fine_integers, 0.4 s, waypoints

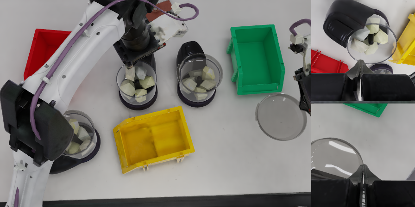R 266 -311 167, 39 16 -91, 41 -91 1, 3. L 382 68 143, 10 -16 -98, -89 -46 -1, 0. Camera -1 13 868, 36 0 -93, -1 -100 0
26644,-31127,16651,-29258,-6271,-6499,269,38162,6795,14271,26028,-15755,2629,0

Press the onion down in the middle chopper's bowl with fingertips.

26672,-31062,16580,-29252,-6229,-6463,96,37024,6660,14060,25912,-15991,2150,0
